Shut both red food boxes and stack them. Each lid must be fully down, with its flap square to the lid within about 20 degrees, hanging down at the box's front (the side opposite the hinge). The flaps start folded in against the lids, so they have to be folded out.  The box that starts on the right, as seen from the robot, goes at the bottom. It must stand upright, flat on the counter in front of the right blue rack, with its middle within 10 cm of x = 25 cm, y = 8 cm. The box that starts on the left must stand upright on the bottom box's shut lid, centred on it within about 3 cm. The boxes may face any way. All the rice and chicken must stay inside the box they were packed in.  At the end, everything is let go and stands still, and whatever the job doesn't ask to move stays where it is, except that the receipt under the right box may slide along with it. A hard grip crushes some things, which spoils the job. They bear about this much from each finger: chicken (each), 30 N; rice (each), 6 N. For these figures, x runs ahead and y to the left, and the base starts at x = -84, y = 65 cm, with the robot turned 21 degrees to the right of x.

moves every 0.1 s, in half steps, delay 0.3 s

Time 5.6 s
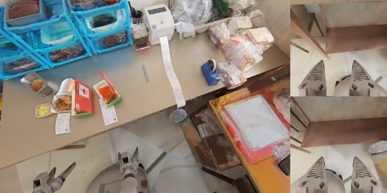C568 R467733239482585549596504528119e492625123 L365728218491585553598497522119e382626097 E500530

B522492510
B522492510
B522492510
B521493510
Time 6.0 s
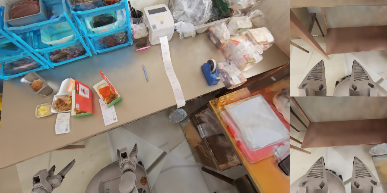C568 R465733245481585549595504530119e492625129 L363728221490585552597497524119e383626100 E500530

B521493510
B516494507
B512496504
B507497502
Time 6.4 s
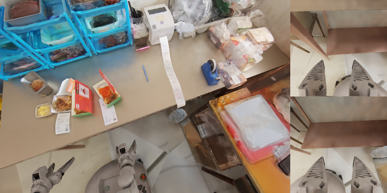C568 R462733250480585549595504531119e492625135 L361728224489585552597497526119e383626104 E500530

hold
hold
hold
hold
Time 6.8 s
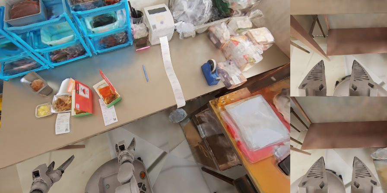C568 R461733253479585549595504532119e492625138 L360728227488585552596497527119e384626107 E500530

R504488501504500501500
R506476502510498503500
R515448505521496507482
R523426507528494511482
R532406504536492513475
R534392505541490515483
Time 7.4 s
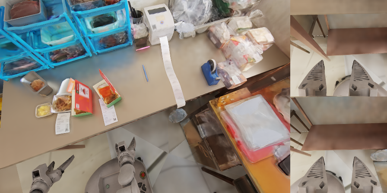C568 R462728255477582553594504533113e495625134 L360728227488585552596497527119e384626107 E500530

R537388503541490515477
R539388504541490515485
R539386510539490517479
R540390513537490516487
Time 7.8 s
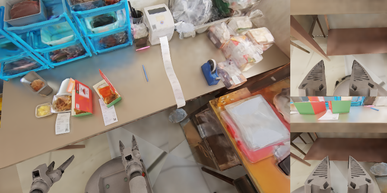C568 R467707258467562571592504540075e506620120 L360728227488585552596497527119e384626107 E500530

R542390520534490517483
R541392523532490517489
R530402545530492518486
R516412562527492519492
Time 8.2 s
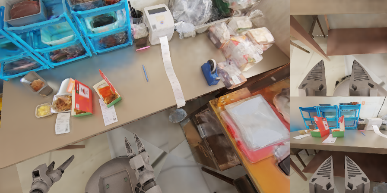C568 R477680262454532583588503548042e515616113 L360728227488585552596497527119e384626107 E500530

R492436592522496517494
R473462611515498518500
R454478620511498518500
R449488622508500515500
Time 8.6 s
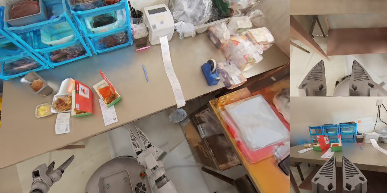C568 R481664273447511584585505552026e516619123 L360728227488585552596497527119e384626107 E500530

R452490611505502512500
R458490598505502512500
R470492568503500509500
R477490545504500508500
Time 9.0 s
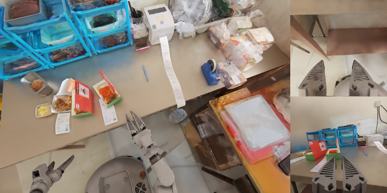C568 R473663292446503584584511553024e510625141 L360728227488585552596497527119e384626107 E500530

R488490524
R493492510
R497494503
R497496501
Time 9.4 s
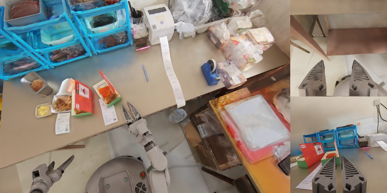C568 R468663304447498585584515553024e504627154 L360728227488585552596497527119e384626107 E500530

R496496501
R497496501
R497496501
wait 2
R493496508501498498500
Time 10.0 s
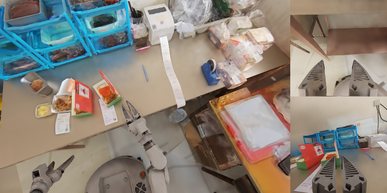C568 R467662305447498585584515553024e503627155 L360728227488585552596497527119e384626107 E500530

R486492517
R476490534499498496500
R468490547500498494500
R469490551
R469496551
R470500549
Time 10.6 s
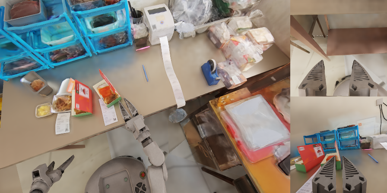C568 R463660309446498584583514554024e502627159 L360728227488585552596497527119e384626107 E500530

R468500547
R489496543
R508492540
R510486526
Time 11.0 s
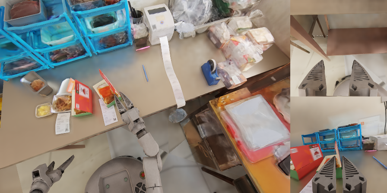C568 R457660318445499584583513554024e499625168 L360728227488585552596497527119e384626107 E500530

R506480513
R505478504
R508480501
R504482499
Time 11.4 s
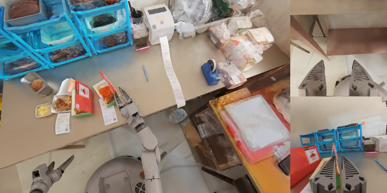C568 R455657324445498583583512555024e497624174 L360728227488585552596497527119e384626107 E500530

R499484497
R489484494499498497495
R482486490499496497495
R481490488
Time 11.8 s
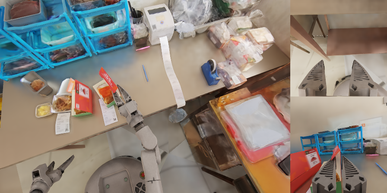C568 R455651325445498583583512555024e498625171 L360728227488585552596497527119e384626107 E500530

R483498486
R487504488
R493508489
R496510492509494484495
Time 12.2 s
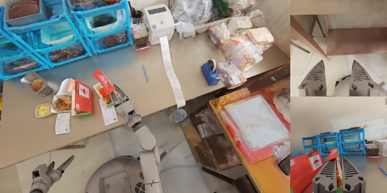C568 R451647323443498582582512556019e499625169 L360728227488585552596497527119e384626107 E500530

R495510494520486471495
R502504501527490462495
R505498504529498461500
R505498504521500473494
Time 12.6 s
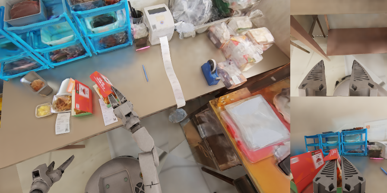C568 R449648321441498580580504559015e499625168 L360728227488585552596497527119e384626107 E500530

R506500502514500483495
R506502502507502492495
hold
hold
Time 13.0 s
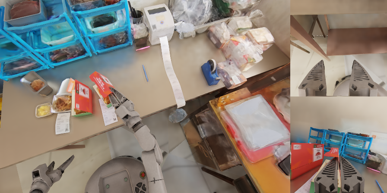C568 R449648321438499578576477560006e503625171 L360728227488585552596497527119e384626107 E500530

hold
R498504499499500497505
hold
hold
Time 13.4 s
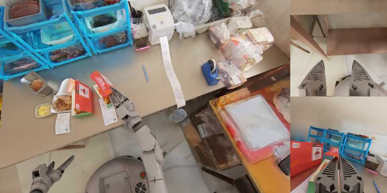C568 R449648321438498579576474559005e503624172 L360728227488585552596497527119e384626107 E500530

hold
hold
hold
hold
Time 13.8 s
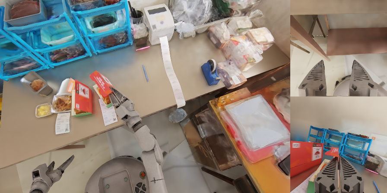C568 R449648321438499579576474559005e503625171 L360728227488585552596497527119e384626107 E500530

R507484504503502497500
R513464511505506491500
R529472526512514483500
R545486537520518477500
R547498542521520473500
R547494549520520471500
R549492551519522473500
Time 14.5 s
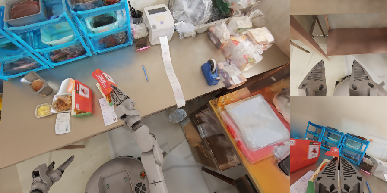C568 R454648325445501583576460551005e505625170 L360728227488585552596497527119e384626107 E500530

R551496556518522470500
R549498556515520471500
R549496558515520471500
R536502545510516480500
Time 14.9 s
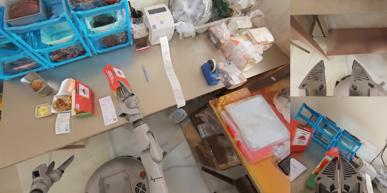C568 R462650333456502590571440536005e504624173 L360728227488585552596497527119e384626107 E500530

R525504533508510488500
R513510519504506495514
R505508512502502501512
R502502494502500501506
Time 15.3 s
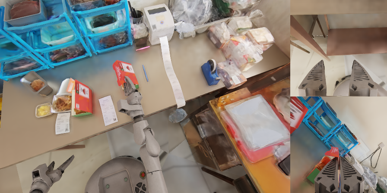C568 R470654341467502594562425523004e502622179 L360728227488585552596497527119e384626107 E500530

R504492480
R518494451
R529500429
R529506421
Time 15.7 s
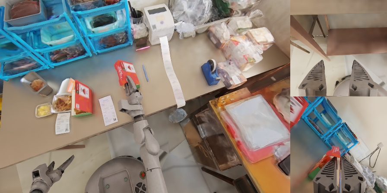C568 R470656342468501595561424522015e502622180 L360728227488585552596497527119e384626107 E500530

R530506426
R534488458486502504495
R539472489475502507495
R530466518472502508494
